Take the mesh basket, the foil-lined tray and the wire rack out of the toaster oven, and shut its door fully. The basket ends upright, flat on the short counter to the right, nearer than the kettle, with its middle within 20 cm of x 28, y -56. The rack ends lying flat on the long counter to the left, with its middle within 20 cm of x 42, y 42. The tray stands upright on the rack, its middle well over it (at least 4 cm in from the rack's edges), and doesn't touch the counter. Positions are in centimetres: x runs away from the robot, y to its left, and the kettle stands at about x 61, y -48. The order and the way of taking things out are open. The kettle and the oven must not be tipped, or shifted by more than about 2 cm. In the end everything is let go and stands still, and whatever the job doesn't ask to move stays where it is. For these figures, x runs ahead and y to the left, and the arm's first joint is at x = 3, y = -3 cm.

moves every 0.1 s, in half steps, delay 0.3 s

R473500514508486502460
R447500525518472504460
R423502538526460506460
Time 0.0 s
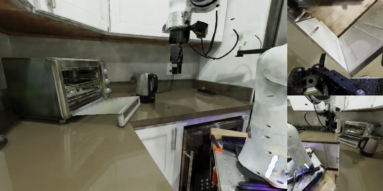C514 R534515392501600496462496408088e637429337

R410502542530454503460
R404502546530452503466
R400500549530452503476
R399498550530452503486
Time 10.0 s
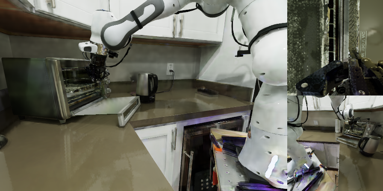C514 R437532434476594525594529483004e563438386

R620476474507500504496
R622474474507502504496
R623474476507502504496
R596474483507502504496
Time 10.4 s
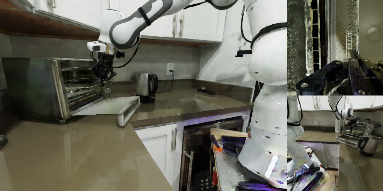C514 R448532432475594522594529482004e570433382

R597474485510500503496
R597474484510500503496
R605474483509500504496
R586474489509502504496
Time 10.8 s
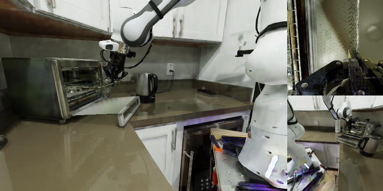C514 R462531429476594522594529482004e578426371

R590472489512502504496
R595470489512502504496
R599466489511502505496
R582466492511502505496
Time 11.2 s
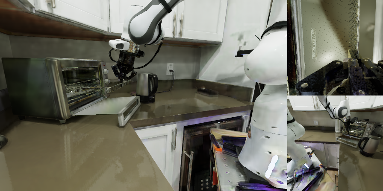C514 R474530425476595521594528482004e583422360

R589440482513502506496
R597414470513502506496
R579420472511502505496
R557434479509502504496
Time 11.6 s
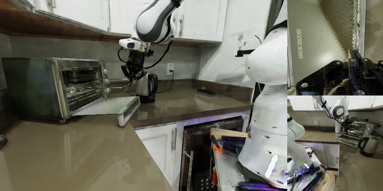C514 R486530423476595521594528482004e589421348

R534456486508502506496
R519474494504500504496
R512482499
R508482502
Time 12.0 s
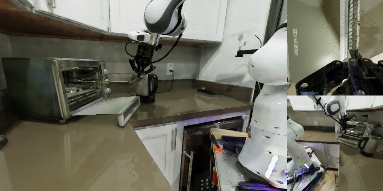C514 R495522420476594524594529483004e596421336

R505482503
R503484499
R502490496
R502496496
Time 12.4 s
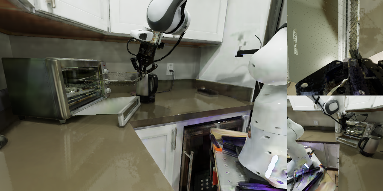C514 R496521420475594525594530483004e599421334

hold
hold
hold
R498502504
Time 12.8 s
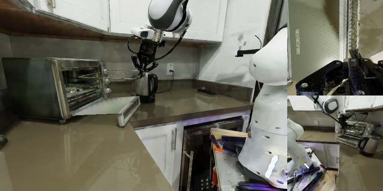C514 R497519420474593526594531483004e600422333

R496502503
R496502503
R496502503
R496502503
R496502503
R496502503
R496502503
R496502503
hold
R496500503
R496498503
R496496503
R496496503
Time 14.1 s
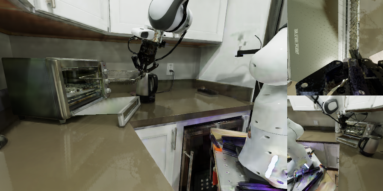C514 R497520419474593525594531483004e600422333

hold
hold
hold
hold
R527462504500506500496
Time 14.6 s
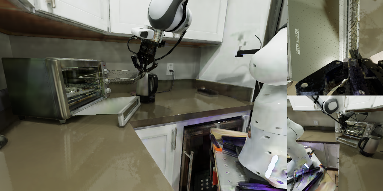C514 R496519420474593525594531483004e600422333

R554422509500510500496
R586394516500520500496
R609376518503528499496
R615400519503534499496
R615428521503542499496
R599460520504540497496
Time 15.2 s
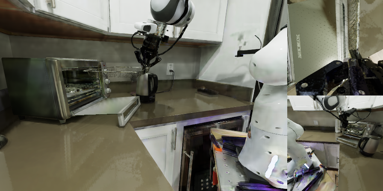C514 R502511423475593526593531478004e603423329

R597484526504544497496
R599500529502548496496
R584504524502540496496
R588506526502542496496
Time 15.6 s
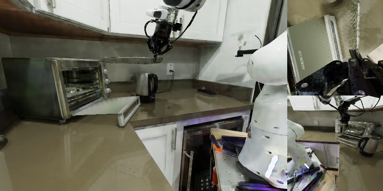C514 R515499428479593530587532463004e608426320

R590504529502546496496
R579504521502540496496
R586504525502542496496
R590504526504546497496
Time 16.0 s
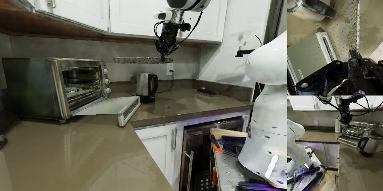C514 R526499433486593533579531446004e606427316

R577502520504540497496
R584502524504542497496
R588502526502546496496
R575502519502540496496
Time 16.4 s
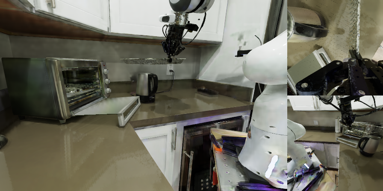C514 R536500439492593535567531432004e603428315

R581504525503542495496
R585504526503546495496
R571502519503540495496
R574504526502542496496
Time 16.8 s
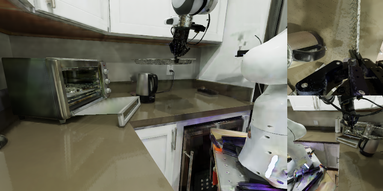C514 R546500444499593536553531421004e600428315

R577504529500546496496
R565504526500538496496
R570504530500542496496
R572504535500546496496
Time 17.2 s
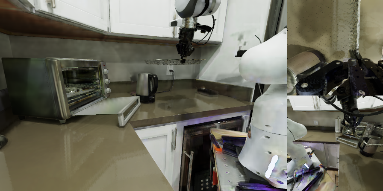C514 R556501449506593536537531412004e597428315

R559502529500538496496
R564512534498540495496
R566522537498542495496
R559522534498538495496
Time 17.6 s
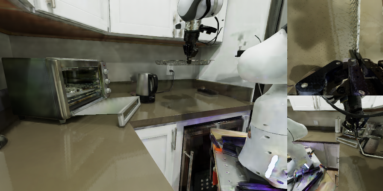C514 R566501454512593534519532407004e593427318

R551542536498534495496
R541558538500530496496
R536572540502530496496
R524558532502522496496
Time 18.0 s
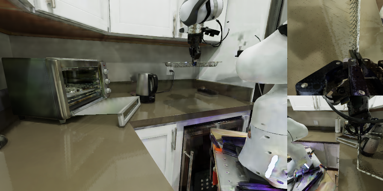C514 R575504458519594530502530405004e590425324

R517568529504516497496
R511574528504512497496
R511586528504510496496
R508574520504508496496
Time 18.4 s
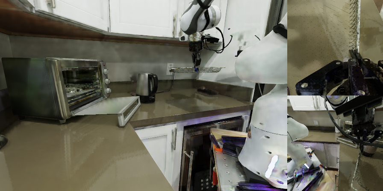C514 R581513463522594526490529405004e589423333

R506580514504508497496
R506584510504506497496
R507594508504506496496
R504576504504504497496
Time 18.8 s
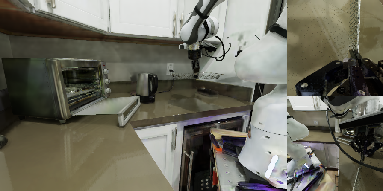C514 R582524467524594525486529405004e589421342

R502580501
R500584500
R501594498
R498578495
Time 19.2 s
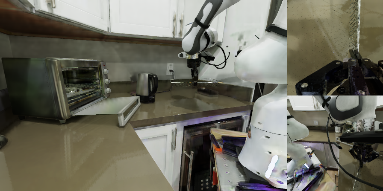C514 R583536468525594524484529406004e590420350

R496580494
R496572494
R496568494
R495564493
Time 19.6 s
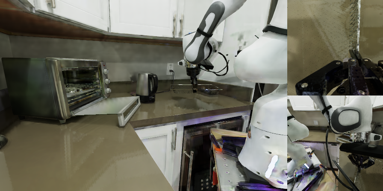C514 R583547469525594525484529406004e592421360

R495554493
R492542494
R492532498
R491526500
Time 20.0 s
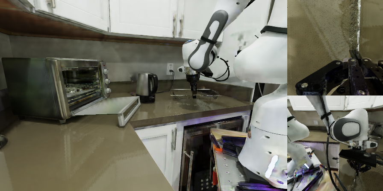C514 R584557469526593525484529406004e595422368

R493522501
R494522499
R496522498
R496516498
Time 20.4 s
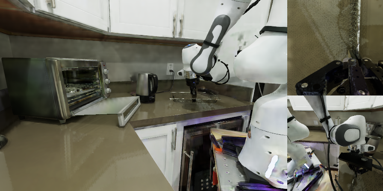C514 R583562468526594524484529406004e598423373

R497514496
R498512495
R498510495503500499514
R499510493503500499511
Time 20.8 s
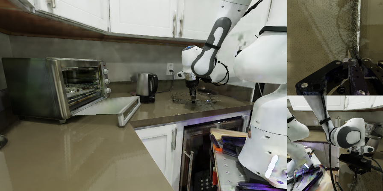C514 R583564469525593525483530406004e599423376

R499508493501500498510
R497508492
R495508491
R497506492
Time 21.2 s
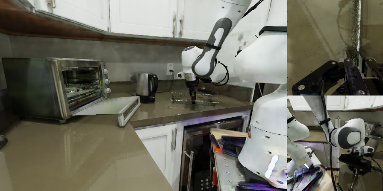C514 R583564469526593526483531406016e599424377

R496504494
R498500495
R500500496
R502498496
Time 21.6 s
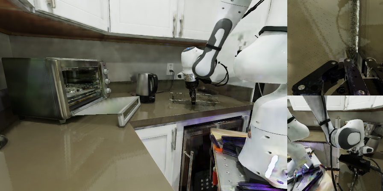C514 R583565469526593526483531406015e599424377

R504498497
R504498497
hold
hold
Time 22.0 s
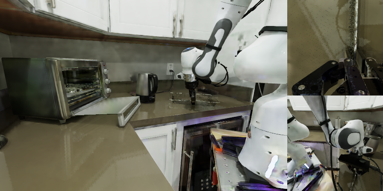C514 R582566468526593526484530406015e599424377

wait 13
R486456488
R473410478
R454376462500500504509
R443356447503502504509
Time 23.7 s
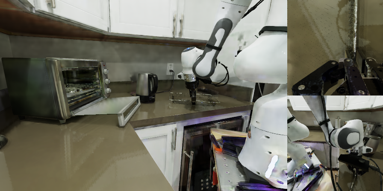C514 R583565468526593525483530406015e598423375

R425378427503508513506
R408408412501514525500
R397436406498520535500
R392454407496522540500
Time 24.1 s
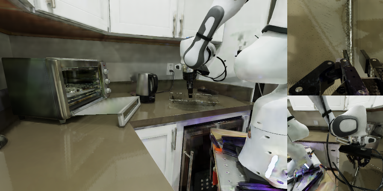C514 R574550465520595525478529407024e592421360

R389462409495522542500
R386464410494522544500
R382464410494524544500
R379464411494526544500
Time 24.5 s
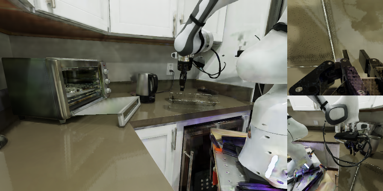C514 R556539454505596526463526411024e591421341

R372466416489526544500
R366470423488526543500
R360476435483522543500
R356484444477520542500
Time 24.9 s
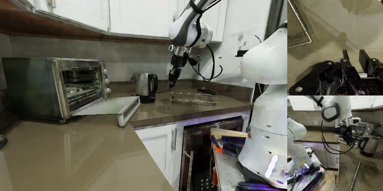C514 R538533442485596525448513416024e596422331

R348492456470516539500
R337498468463514538500
R326506481457510537500
R319514491454508535500
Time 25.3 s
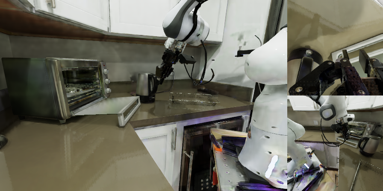C514 R518527431466592521438495422024e600423329

R317520496452506534500
R313522499452502534500
R318526502454504535500
R325528502454506535500
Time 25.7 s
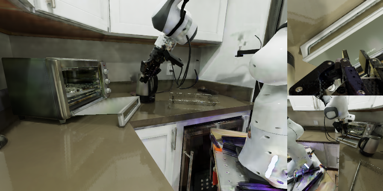C514 R497524425449586509436470429024e598421340

R342530509457512537500
R354532515461516539500
R371534521463520538500
R383536525466524537500
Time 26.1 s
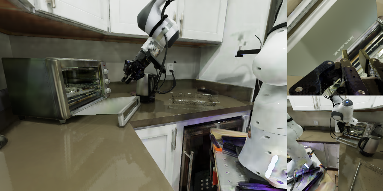C514 R474526424435576495440445442024e589421356

R390538528469528536500
R396538529472530535500
R401538529474532534500
R404538531475534532500
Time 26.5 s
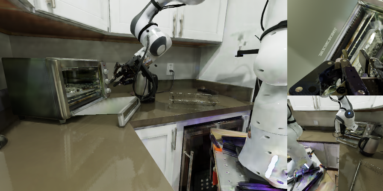C514 R459528425421561493446426461024e580424367

R406538532475534532500
R408538533475534532500
R407538534476534535500
R408540537476536535500
